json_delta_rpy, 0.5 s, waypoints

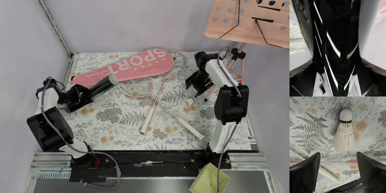R 358 -242 106, 6 -2 -100, -79 -62 -4, 63. L 312 330 136, 42 -47 -77, 90 35 27, 66. Camera -175 -1 955, 51 3 -86, 1 -100 -3

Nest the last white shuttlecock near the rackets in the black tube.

{"right": {"position": {"x": -13.1, "y": -1.1, "z": -0.4}, "rotation": {"roll": 0.8, "pitch": 3.0, "yaw": 0.4}, "grip": 0.73}, "left": {"position": {"x": 0.0, "y": -0.1, "z": 0.0}, "rotation": {"roll": 0.1, "pitch": 0.1, "yaw": 0.0}, "grip": 0.29}}
